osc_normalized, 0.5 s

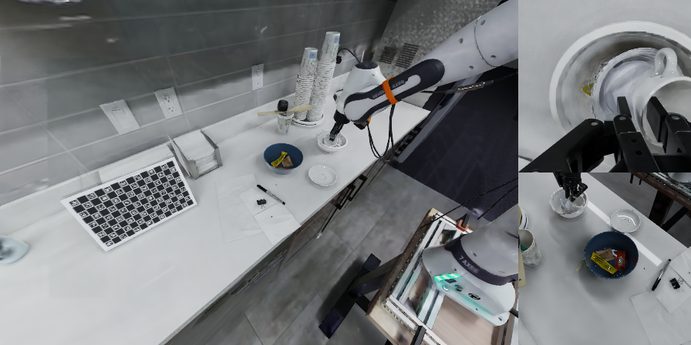R 598 -154 68, 10 -14 -98, -24 96 -16, 22. Camera 274 599 601, 51 -43 -74, -63 -78 1

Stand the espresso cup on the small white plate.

[-0.014, 0.020, 0.181, 0.009, 0.007, -0.014, 1.00]
